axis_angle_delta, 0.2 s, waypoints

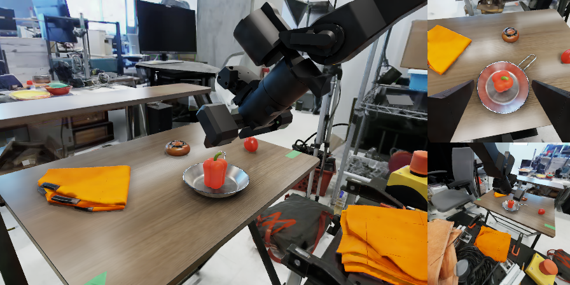R 547 41 117, 68 -7 -73, -11 -99 0, 85. Camera 257 411 289, 61 -70 -36, -74 -67 6

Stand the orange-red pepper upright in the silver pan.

position: -0.3 0.0 0.9; rotation: -0.09 0.05 -1.00 0.4; gripper: 8.6
